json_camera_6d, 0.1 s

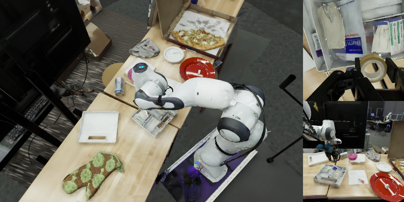R -40 15 1176, 4 49 87, -80 54 -27, 44. Camera 1169, 0 -46 -89
{"arm": {"position": [-0.040, 0.015, 1.176], "rotation": [0.603, 0.684, -0.409, -0.797, 0.541, -0.270], "gripper": 0.044}}

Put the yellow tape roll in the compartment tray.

{"arm": {"position": [-0.009, 0.097, 1.157], "rotation": [0.711, 0.622, -0.329, -0.704, 0.629, -0.330], "gripper": 0.004}}
